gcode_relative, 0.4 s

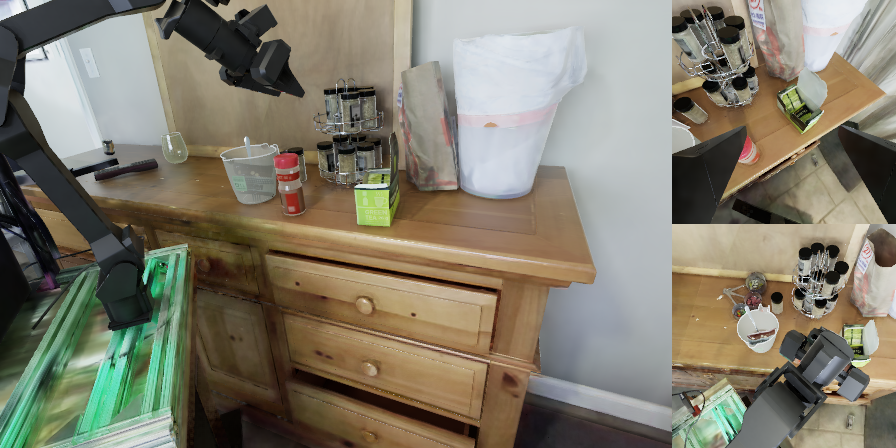R 335 68 273, 73 20 -66, 30 -95 5, 84. Camera 221 -600 344, 24 86 -45, 95 -30 -8

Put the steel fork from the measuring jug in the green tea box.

G91 G1 X-21.6 Y89.4 Z-30.2 A-2.8 B4.8 C22.5 S78.5
